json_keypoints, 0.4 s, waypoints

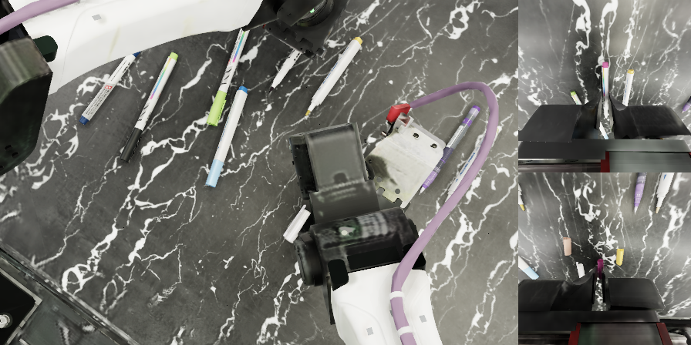R 289 -22 21, 36 1 -93, 2 -100 0, 10. L 451 137 34, 39 0 -92, 3 -100 1, 9. Camera 178 -4 760, 15 12 -98, 58 -82 -2
{"right": {"points": [245.8, -22.8, 132.8, 288.7, -6.9, 20.9, 289.2, -36.9, 20.8]}, "left": {"points": [405.1, 137.1, 145.0, 451.8, 122.3, 34.5, 450.9, 151.4, 34.0]}}

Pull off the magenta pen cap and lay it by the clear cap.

{"right": {"points": [246.3, -21.9, 131.8, 290.5, -12.9, 20.2, 290.7, -32.9, 20.4]}, "left": {"points": [404.1, 133.9, 129.5, 447.7, 125.5, 17.6, 447.3, 145.5, 17.7]}}
